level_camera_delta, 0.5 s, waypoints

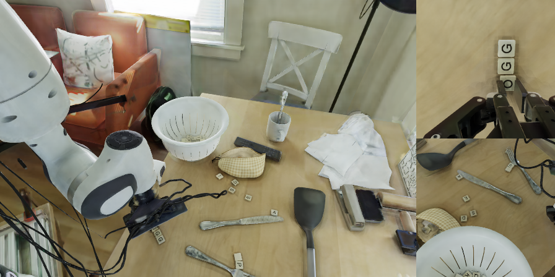R -168 670 340, -1 100 0, -86 -1 -52, 17. Camera 686, -1 69 72, 100 1 0

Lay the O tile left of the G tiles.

R504500499500500499483
